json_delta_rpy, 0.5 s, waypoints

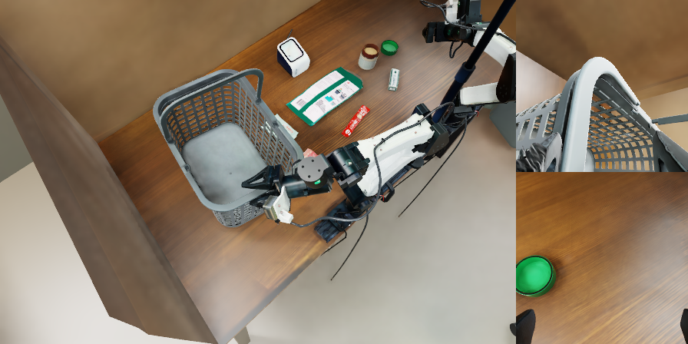R 254 -420 158, 63 -42 -66, -55 -83 0, 100. L 146 555 309, 59 74 -31, 51 -4 86, 57. Camera -178 797 1194, 36 -30 -89, -65 -76 -1

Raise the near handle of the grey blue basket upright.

{"right": {"position": {"x": -0.5, "y": 0.3, "z": -0.3}, "rotation": {"roll": -0.1, "pitch": 0.0, "yaw": 0.0}, "grip": 1.00}, "left": {"position": {"x": 35.1, "y": -2.7, "z": 76.7}, "rotation": {"roll": 2.2, "pitch": 8.6, "yaw": -5.6}, "grip": 0.51}}
